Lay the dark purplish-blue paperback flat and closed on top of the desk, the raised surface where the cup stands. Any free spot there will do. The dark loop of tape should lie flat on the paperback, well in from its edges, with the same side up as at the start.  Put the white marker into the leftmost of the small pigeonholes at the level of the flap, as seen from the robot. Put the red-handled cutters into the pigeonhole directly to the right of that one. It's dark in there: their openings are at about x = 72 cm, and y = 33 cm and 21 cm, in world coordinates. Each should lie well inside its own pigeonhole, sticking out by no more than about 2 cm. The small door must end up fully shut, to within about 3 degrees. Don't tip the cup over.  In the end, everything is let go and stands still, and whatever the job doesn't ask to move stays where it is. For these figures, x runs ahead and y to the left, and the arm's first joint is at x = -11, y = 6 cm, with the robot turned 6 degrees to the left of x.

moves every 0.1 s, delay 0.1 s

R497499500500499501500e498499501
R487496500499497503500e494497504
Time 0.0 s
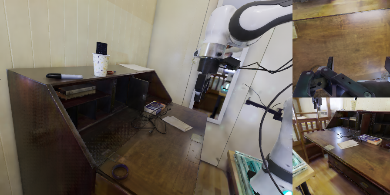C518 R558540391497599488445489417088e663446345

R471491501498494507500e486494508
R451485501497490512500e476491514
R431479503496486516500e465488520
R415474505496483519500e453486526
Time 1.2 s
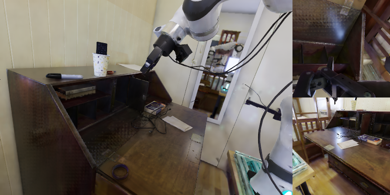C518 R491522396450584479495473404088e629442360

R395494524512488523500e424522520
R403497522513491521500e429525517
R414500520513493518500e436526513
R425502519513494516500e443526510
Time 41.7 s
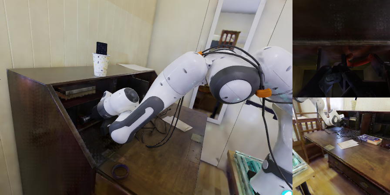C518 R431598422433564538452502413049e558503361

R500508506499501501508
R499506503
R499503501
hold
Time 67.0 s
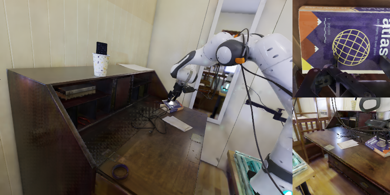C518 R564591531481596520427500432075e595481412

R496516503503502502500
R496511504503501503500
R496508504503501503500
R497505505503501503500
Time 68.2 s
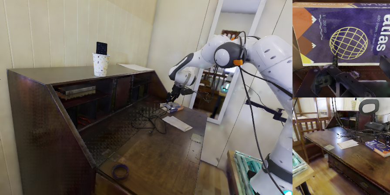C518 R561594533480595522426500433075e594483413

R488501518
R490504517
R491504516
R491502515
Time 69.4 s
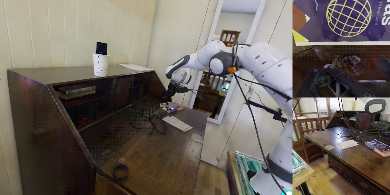C518 R553593541478595522426499433075e593492417

R500500505
R500500505
R500500504
R499501503
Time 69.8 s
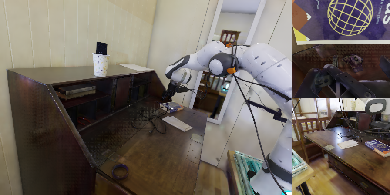C518 R553593541479595522426499433075e593492418

R500501502
hold
hold
hold
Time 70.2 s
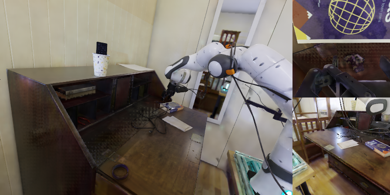C518 R553594542480595522426500433075e593494418

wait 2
R499511498
R499523498
R503528492500498500500
R507529489501496501500
R513519482502493502500
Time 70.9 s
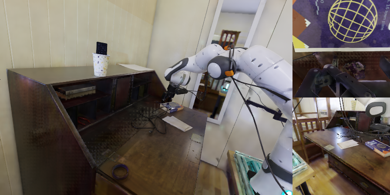C518 R554599541481596521426500433075e593495419

R519510475502491502500
R522502468502488503500
R524497460501486503500
R527496457500487504500
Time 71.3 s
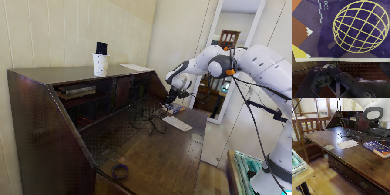C518 R559604538481596521432502427075e594494419

R529495455500488504500
R531496457500492504500
R532496458501495503500
R533497459501497503500
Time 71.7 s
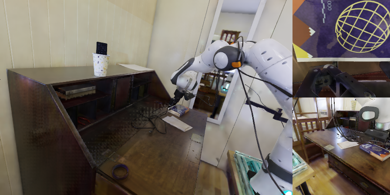C518 R568604531478596518439501421075e597486417

R533497459501498503500
R534497460501498503500
R535497460501498503500
R537497459501499502500
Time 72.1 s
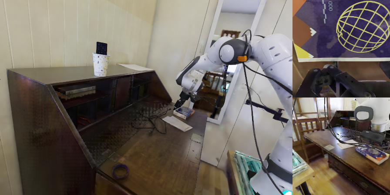C518 R578604524478596517440500420075e601479415

R540497457
R541497456
R531496461502499502500
R529496463502499502500
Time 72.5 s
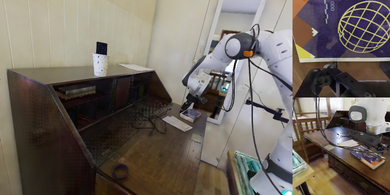C518 R590605518477596517440500420075e605474413

R529496464502499502500
R531496464502501502500
R534497464502502502500
R532497465502503501500
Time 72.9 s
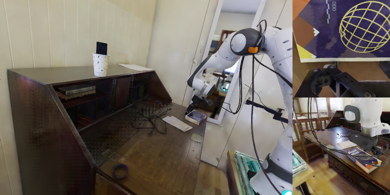C518 R599605512477596517439499421075e609470411

R529496467502504501500
R525496468503504501500
R524496469503504501500
R517497473502503500500
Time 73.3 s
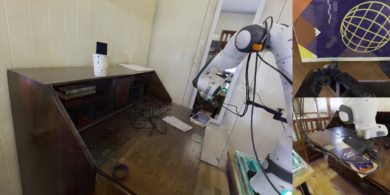C518 R607605508477596518436499424075e612467410

R510497477
R505497481
R503497482
R502478484502500501500
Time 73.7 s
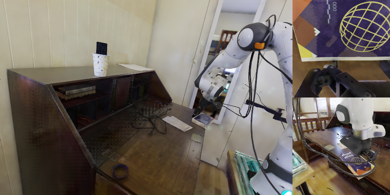C518 R610605506477596518434499425075e614465408

R501459485502501501500
R503455482501508505500
R506459478500514509500
R508473473498518513500
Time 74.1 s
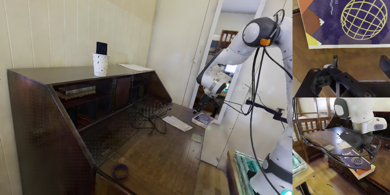C518 R611596506476594522431499428075e616460404

R510483471497521515500
R510489472497522517500
R509491474497523517500
R508490475497523517500
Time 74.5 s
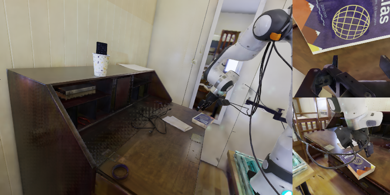C518 R614590503468591527418489443075e620455399

R507489476497523517500
R506488476497523517500
R505488477498523517500
R505488477498523517500
